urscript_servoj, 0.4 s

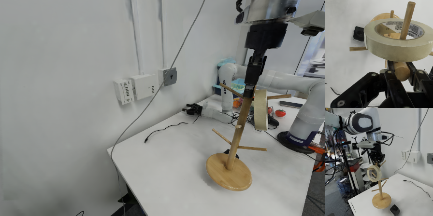R joints 14 3 -10 -105 3 108 -12, 575 45 402, -2 4 -100, -25 97 4, 24. Camera 452 456 553, 70 -54 -48, -63 -78 -5
servoj([0.2360, 0.0606, -0.1821, -1.8338, 0.0597, 1.8832, -0.2087])
rq_move(186)

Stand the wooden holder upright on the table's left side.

servoj([0.2906, 0.0814, -0.1336, -1.7825, 0.0213, 1.8692, -0.0672])
rq_move(255)
